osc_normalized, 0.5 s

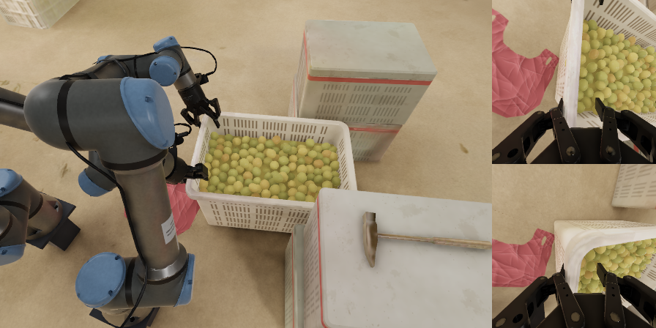R 562 -78 280, -3 -48 -88, 51 -76 40, 57. L 365 -183 286, 46 -14 -87, 52 -76 40, 57. Camera 42 -585 1073, 48 32 -82, 56 -83 0

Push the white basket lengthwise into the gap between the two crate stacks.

[0.010, -0.009, 0.016, 0.000, 0.000, 0.000, -0.29, 0.005, -0.009, 0.018, 0.000, 0.000, 0.000, -0.28]
